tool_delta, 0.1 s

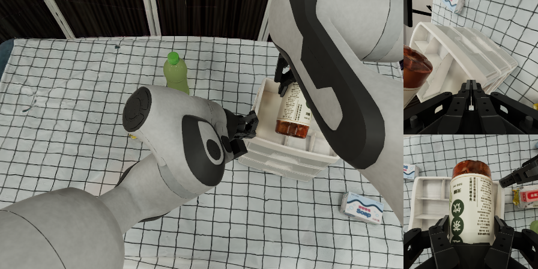R 203 549 308, -5 99 -15, -97 -2 22, 61. L 104 635 254, 61 77 19, -73 64 -23, 2. Camera 871, 0 93 37, 100 0 0

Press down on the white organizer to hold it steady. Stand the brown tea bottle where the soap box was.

R510452478498488476460 L500503505500500500498
